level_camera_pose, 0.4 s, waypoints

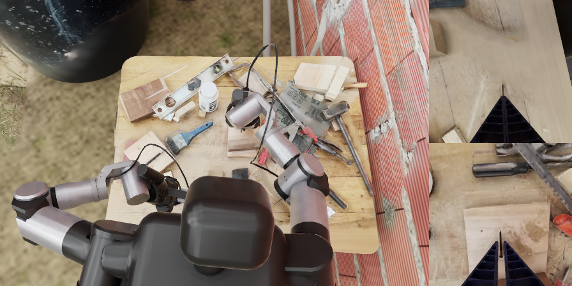R 120 1264 472, 2 97 26, 100 0 -8, 10. L -111 1255 175, 45 89 -10, -22 0 -98, 2. Camera 1302, 1 95 30, 100 -1 0
R530816368502597526600500492010 L472814294545589490478500402002

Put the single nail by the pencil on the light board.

R533806357505597525598500478021 L481805305546589500500500400000
